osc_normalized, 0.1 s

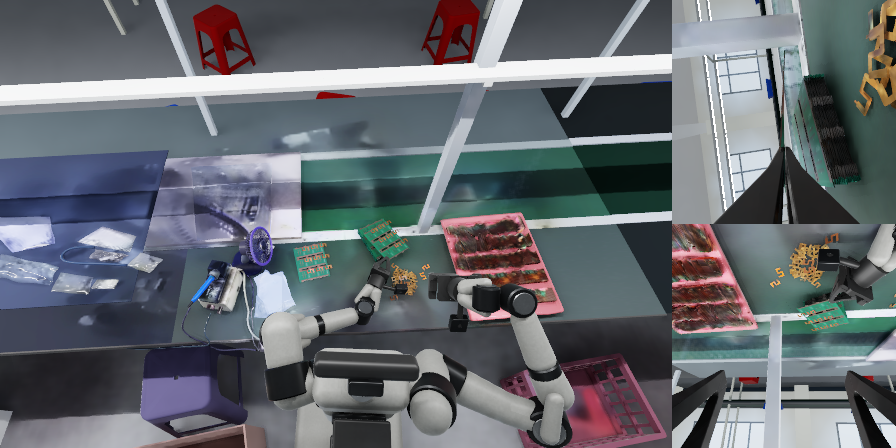R 277 -243 338, 54 1 -84, -3 100 -1, 89. L 474 -108 65, 92 -37 -13, -9 12 -99, 1. Camera -115 40 1259, 52 3 -85, 5 -100 -1

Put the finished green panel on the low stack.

[0.000, 0.000, 0.000, 0.000, 0.000, 0.000, -0.98, -0.012, 0.083, -0.001, 0.009, -0.007, -0.021, 1.00]
